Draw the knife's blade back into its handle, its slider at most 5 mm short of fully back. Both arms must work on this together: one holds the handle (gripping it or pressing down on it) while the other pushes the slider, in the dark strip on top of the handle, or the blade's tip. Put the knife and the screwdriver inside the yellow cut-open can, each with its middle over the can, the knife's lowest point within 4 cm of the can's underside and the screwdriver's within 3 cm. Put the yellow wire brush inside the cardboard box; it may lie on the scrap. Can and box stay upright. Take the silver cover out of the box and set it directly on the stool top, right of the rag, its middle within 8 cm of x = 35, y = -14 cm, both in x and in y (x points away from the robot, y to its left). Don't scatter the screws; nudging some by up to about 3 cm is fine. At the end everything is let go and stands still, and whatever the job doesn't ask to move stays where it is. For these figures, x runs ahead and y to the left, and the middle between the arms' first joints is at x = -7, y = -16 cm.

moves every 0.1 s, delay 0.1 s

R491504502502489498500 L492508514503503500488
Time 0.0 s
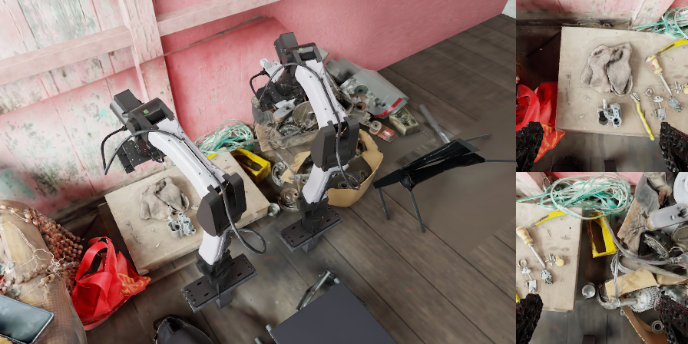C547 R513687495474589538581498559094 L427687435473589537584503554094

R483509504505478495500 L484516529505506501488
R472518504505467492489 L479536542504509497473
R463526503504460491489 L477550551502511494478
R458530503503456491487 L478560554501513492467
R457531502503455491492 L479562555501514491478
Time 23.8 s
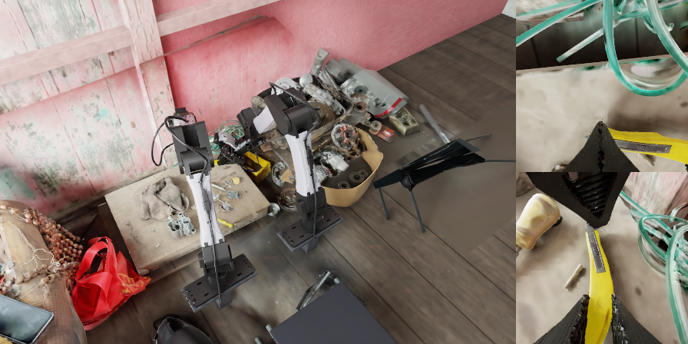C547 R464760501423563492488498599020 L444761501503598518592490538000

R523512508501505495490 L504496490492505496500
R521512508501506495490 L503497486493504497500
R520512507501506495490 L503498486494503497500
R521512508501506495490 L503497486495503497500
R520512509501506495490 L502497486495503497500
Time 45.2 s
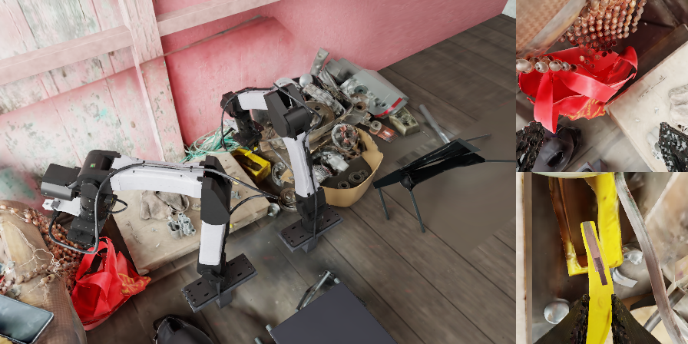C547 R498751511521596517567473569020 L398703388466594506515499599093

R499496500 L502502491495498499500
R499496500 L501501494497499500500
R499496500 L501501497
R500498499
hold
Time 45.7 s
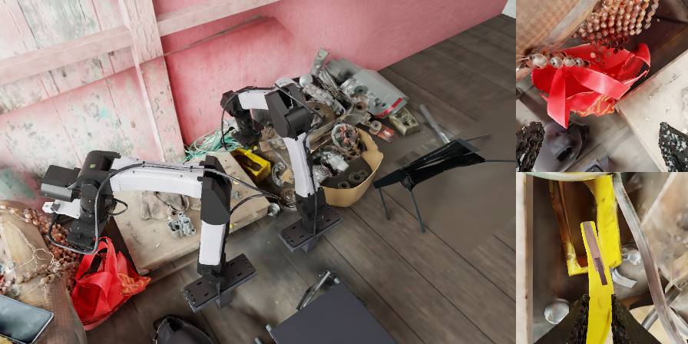C547 R498750511520596518568473569020 L399703385467594501513504599093

hold
hold
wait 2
R493513506502501501490
R488525512504501503490
R487539511503501502490
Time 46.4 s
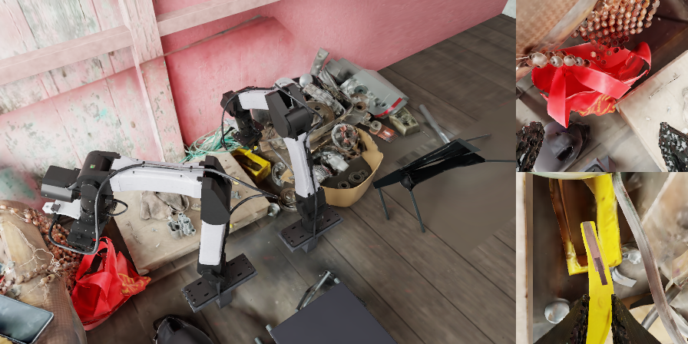C547 R497750511520596518568473568020 L399704385467594501513504599093

R487551508500501500490
R489554504497500498490 L499498501
R491551502497500498490 L499498501
R492541501497499498490 L499498501
R493534499497499498490 L499498500
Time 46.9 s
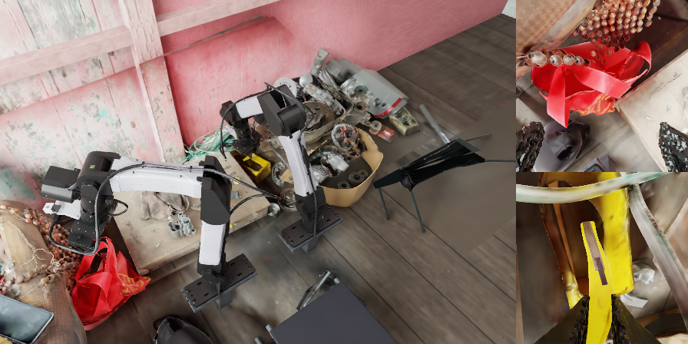C547 R495764514520596519570473566020 L399704385468595501513504599093

R494527498497499498490 L499498500
R494520497498498498490 L499498500
R494516497 L499498500
R495515496498498499490
R496515495497498498490
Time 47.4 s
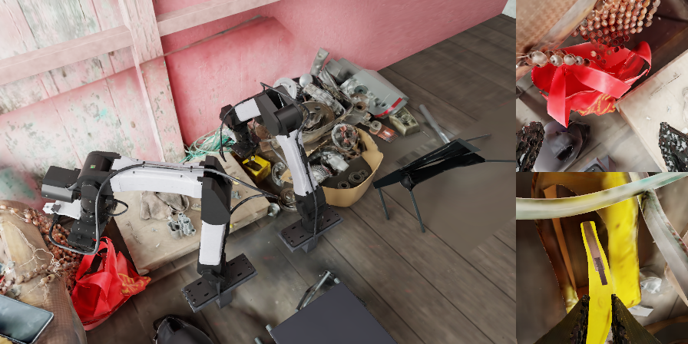C547 R495768515520596519570473566020 L399704385467595501513504599093

R496515494497498498490
R497513494497498498490
R497507497
R498502500
hold
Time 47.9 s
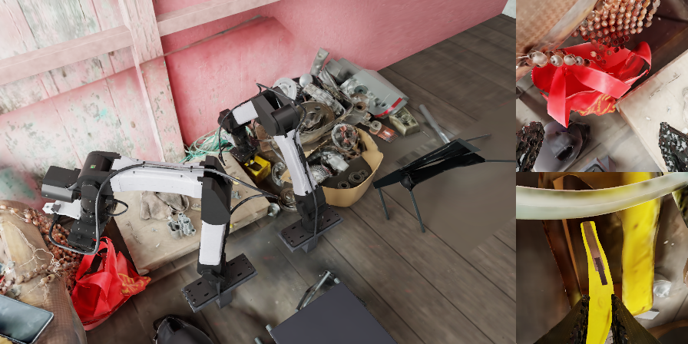C547 R494771513521596517569473567020 L399704385467594501513504599093

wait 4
R499499501
R499499501
R499499501500500500514
R499499501500500500512
R499499501500500500510
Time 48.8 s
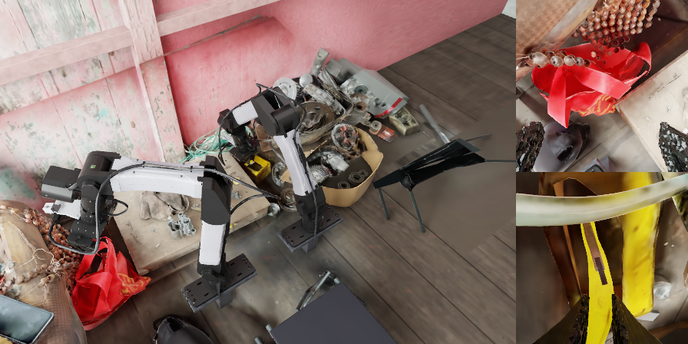C547 R494772514521596517569473567025 L399704385467594501513504599093

hold
hold
hold
R507486491496500497500
R513473484493500495500
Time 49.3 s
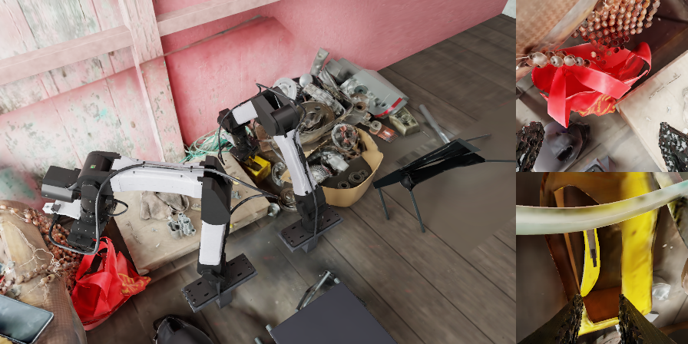C547 R493771514521596517569473567031 L399704385467594501513504599093

R510452484493500496500
R504434487495499499500
R484423486498495506500
R467423481498491510500
R452444463494485511505
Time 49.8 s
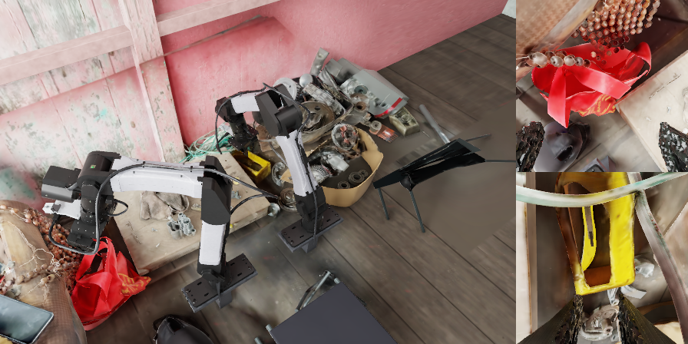C547 R491756513521597514568475569031 L399704385467594501513504599093

R445466449490481510505
R446482440487479508506
R446485440487479508500
R448487448489482507505
R452492453490484505500
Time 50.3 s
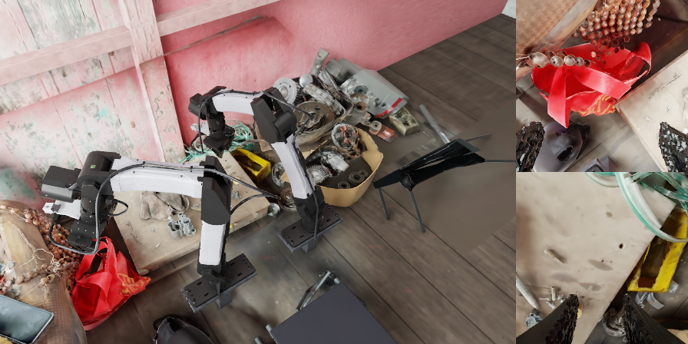C547 R468744496506599510550488586039 L399704385467594501513504599093

R461504459490487501500
R468511464491490498500
R477512473493493496500
R482510480495495497500
R493504486496498497500
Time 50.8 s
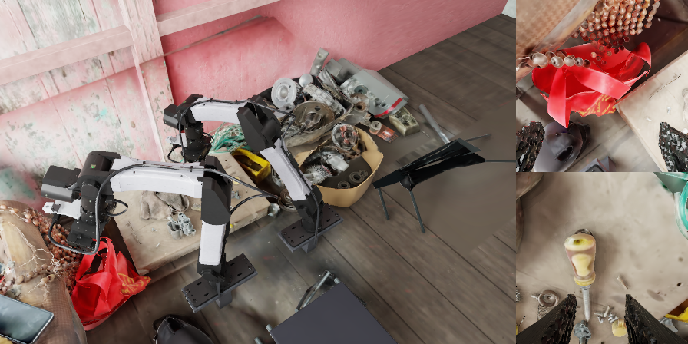C547 R450746484502600505535495593041 L399704385467594501513504599093

R500500491496499498500
R504499494496501498500
R504499494497501499500
R505500495497501499500
R505501494497501498500
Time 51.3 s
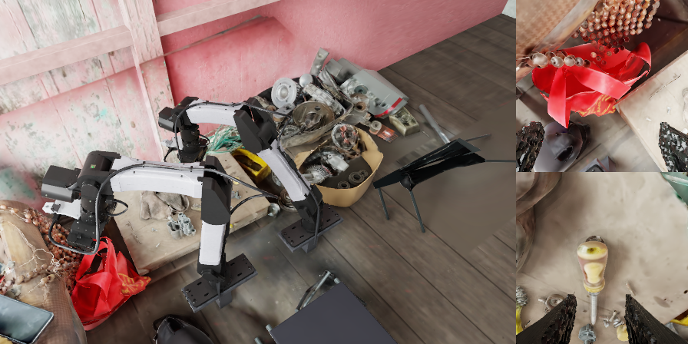C547 R448747482502600504533496594041 L399704385467594501513504599093

R505501495497501498500
R504501496
R502500498
hold
hold
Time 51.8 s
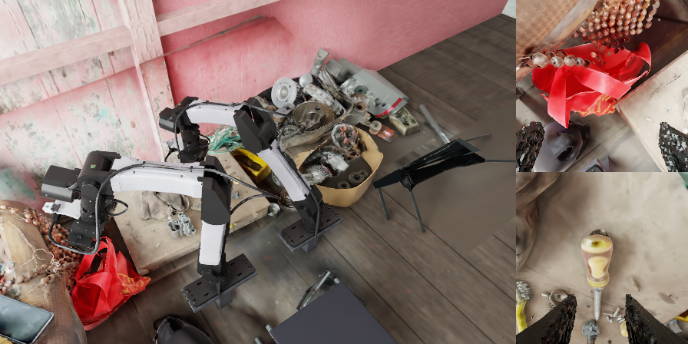C547 R450747481504600501534498594041 L399704385467594501513504599093

hold
hold
hold
hold
hold
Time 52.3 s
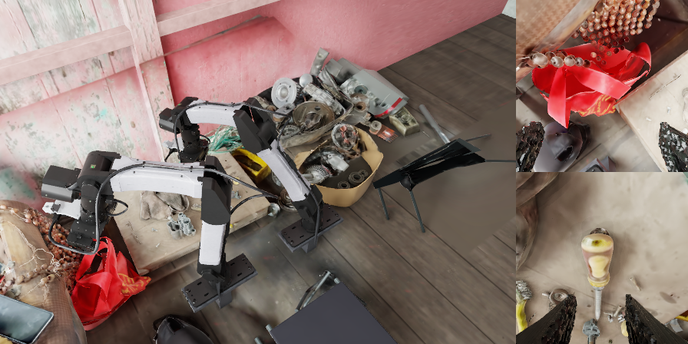C547 R450747481505600501534498594041 L399704385467594501513504599093

hold
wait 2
R503511498498500495505
R506521495496500489505
R503530496495499488506
R500533497496499489500
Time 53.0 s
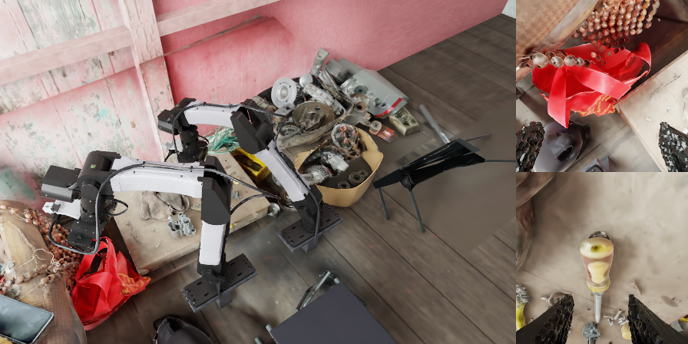C547 R449750481508600499534498594046 L399704385467594501513504599093

R500526496498499493500
R501518496500499496500
R503512495500499497500
R504513495500499497500
R504513495500499497500
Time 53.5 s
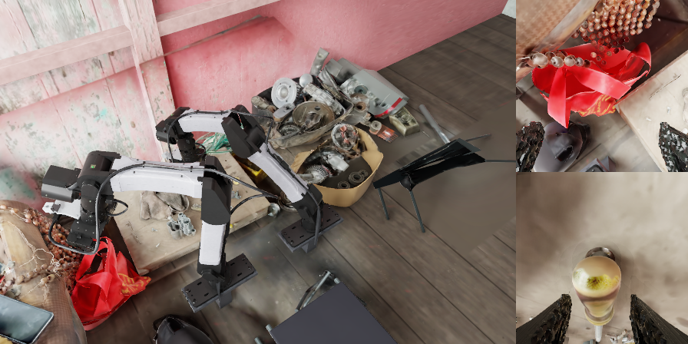C547 R449758481516599495534499594049 L399704385467594501513504599093

R504512496500499497500
R504511496
R503510496
R503509496
R503509496
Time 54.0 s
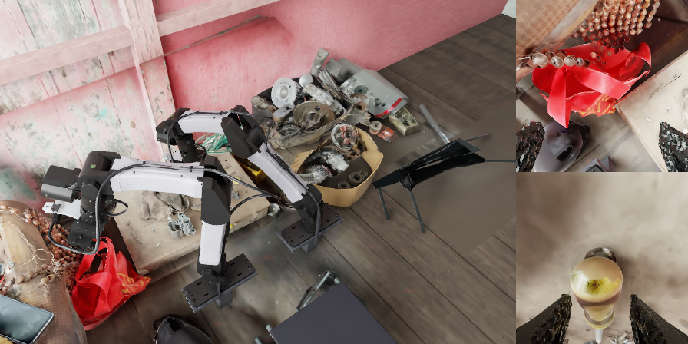C547 R450759480517598494535499594049 L399704385467594501513504599093

R502507497
R501504500
R500501502
R501501502
R502500502
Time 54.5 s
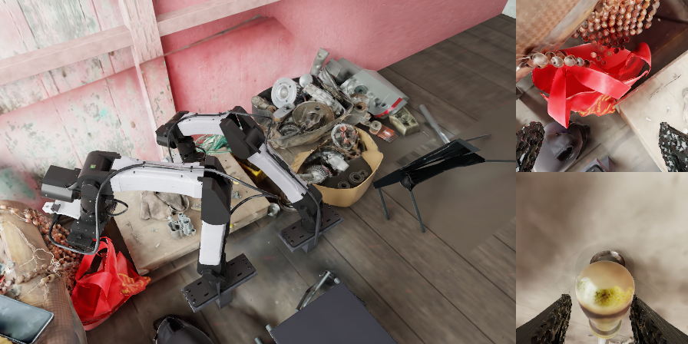C547 R450761479517598494534499594049 L399704385467594501513504599093

R502500501
hold
hold
hold
hold
